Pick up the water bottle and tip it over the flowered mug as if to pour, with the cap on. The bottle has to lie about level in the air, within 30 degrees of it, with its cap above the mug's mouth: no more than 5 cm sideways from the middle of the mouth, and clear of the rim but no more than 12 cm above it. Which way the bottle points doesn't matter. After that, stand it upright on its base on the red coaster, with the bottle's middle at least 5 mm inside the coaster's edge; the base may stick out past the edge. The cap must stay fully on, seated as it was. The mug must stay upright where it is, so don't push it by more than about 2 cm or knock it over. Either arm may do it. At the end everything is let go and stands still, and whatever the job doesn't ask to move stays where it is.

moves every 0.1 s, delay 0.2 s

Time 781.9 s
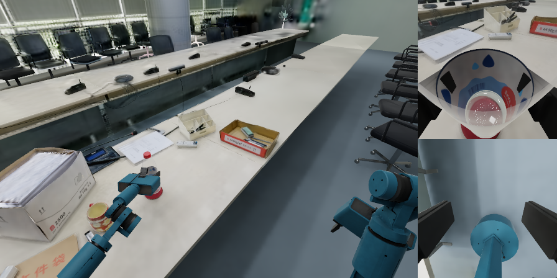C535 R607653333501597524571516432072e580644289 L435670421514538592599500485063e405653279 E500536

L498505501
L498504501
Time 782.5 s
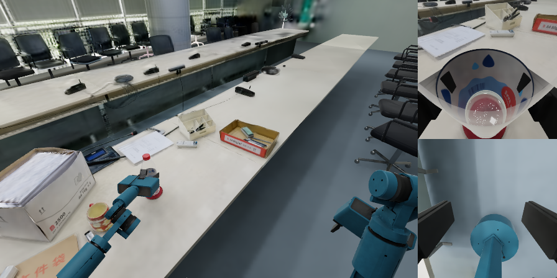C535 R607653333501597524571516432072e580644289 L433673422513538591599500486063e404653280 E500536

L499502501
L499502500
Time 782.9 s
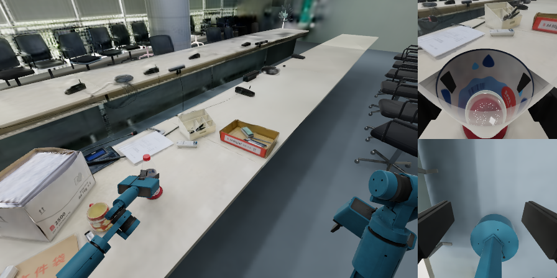C535 R607653333501597524571516432072e580644289 L433674422513538591599500485063e403653280 E500536

L499502500
L500503500
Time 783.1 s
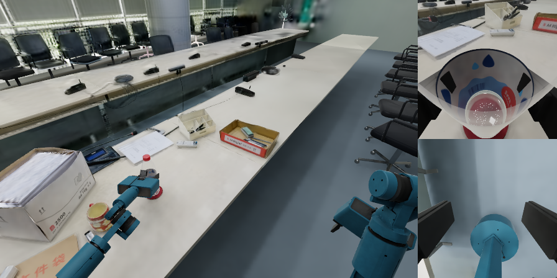C535 R607653333501597524571516432072e580644289 L433674422513538591599500485063e403653280 E500536

L500502500
L500502500e495500501
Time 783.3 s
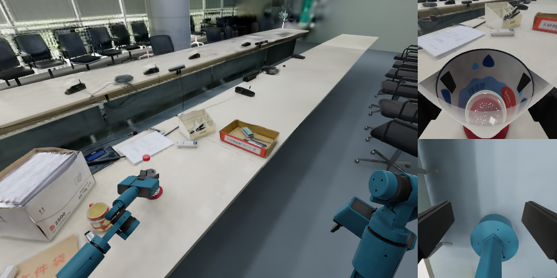C535 R607653333501597524571516432072e580644289 L433675422513538591599500485063e403653280 E500536

L500503500e494500501
L500503500
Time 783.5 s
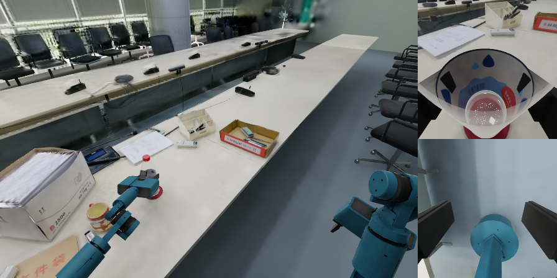C535 R607653333501597524571516432072e580644289 L433675422513538592599500486063e403653280 E500536

L500503500
hold
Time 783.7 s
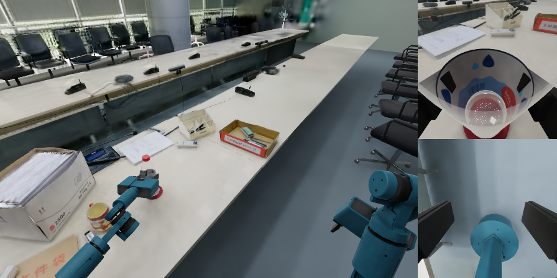C535 R607653333501597524571516432072e580644289 L433675422513538592599500486063e402653280 E500536

hold
hold
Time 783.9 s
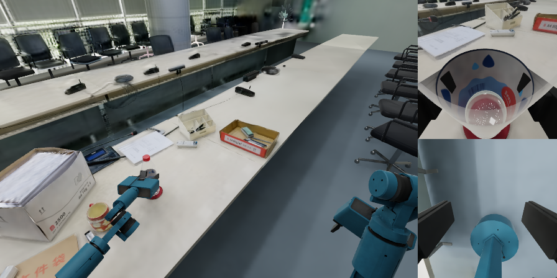C535 R607653333501597524571516432072e580644289 L433675422513537592599500485063e402653280 E500536

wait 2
L500500500500500501514
L500500500500500500510
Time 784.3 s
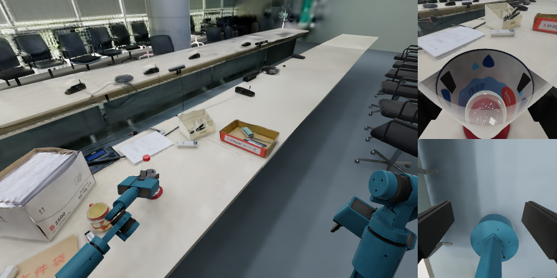C535 R607653333501597524571516432072e580644289 L433675422513537592599500485063e402653280 E500536

hold
hold
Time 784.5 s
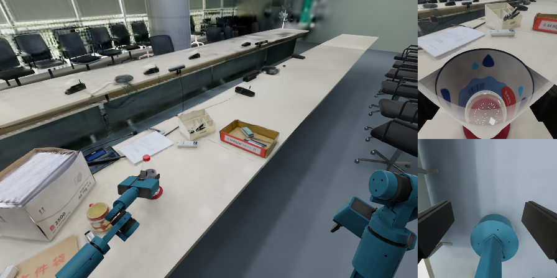C535 R607653333501597524571516432072e580644289 L433675422513537592599500485070e402653280 E500536

hold
hold
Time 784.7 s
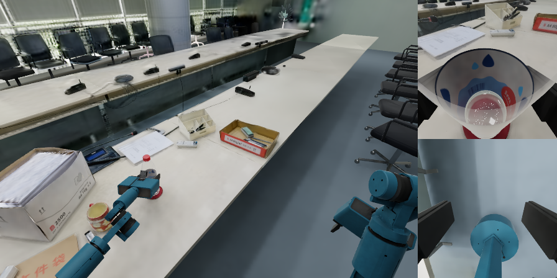C535 R607653333501597524571516432072e580644289 L433675422513537592599500485072e402653280 E500536

L499496495
L498493490
L499494488
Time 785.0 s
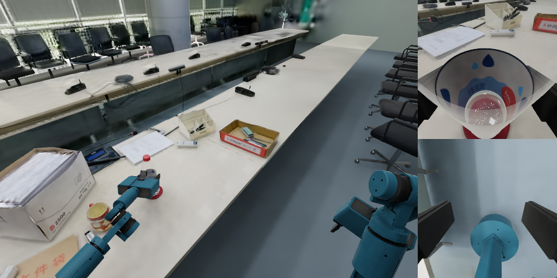C535 R607653333501597524571516432072e580644289 L433674422513537592599500485072e402653280 E500536

L499494488
L499493488
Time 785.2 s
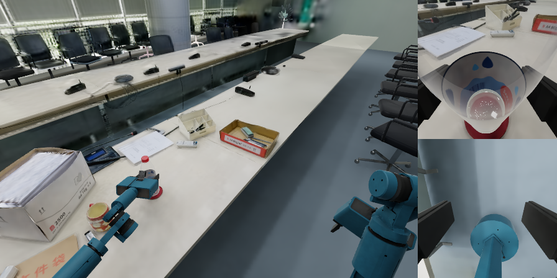C535 R607653333501597524571516432072e580644289 L432673420513537592599500486072e400653278 E500536

L498494489
L498494489
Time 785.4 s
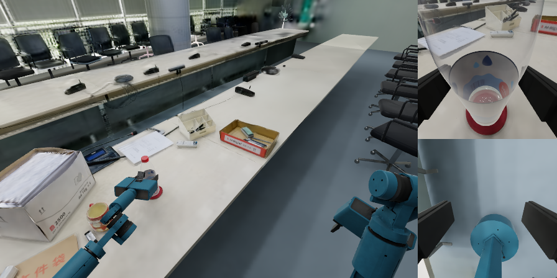C535 R607653333501597524571516432072e580644289 L432671417513537592599500486072e399654276 E500536

L499493488
L499493488
